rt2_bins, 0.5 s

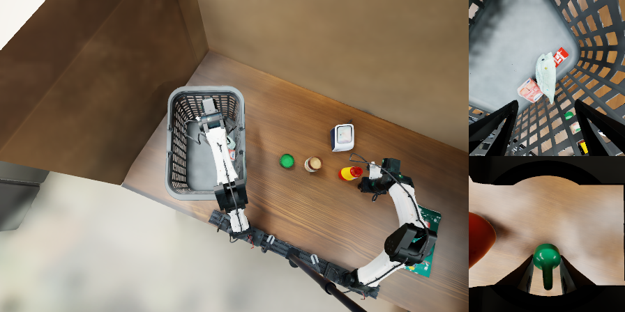R 409 -199 17, -2 0 -100, 28 -96 0, 41. L 330 487 165, 13 -5 -99, 94 -32 14, 84. Camera 92 328 1199, 17 7 -98, 41 -91 0

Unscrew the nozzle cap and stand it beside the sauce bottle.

0 128 129 128 129 128 128 101 131 138 121 154 135 129 47
